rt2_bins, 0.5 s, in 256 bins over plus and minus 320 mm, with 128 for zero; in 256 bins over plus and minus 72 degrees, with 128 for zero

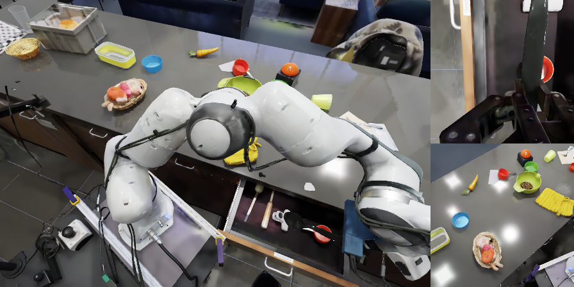R 298 -586 78, -2 15 -99, 95 30 3, 21. Camera -36 -342 796, 43 35 -83, 63 -78 0

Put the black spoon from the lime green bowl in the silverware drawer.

0 124 129 87 127 129 128 255
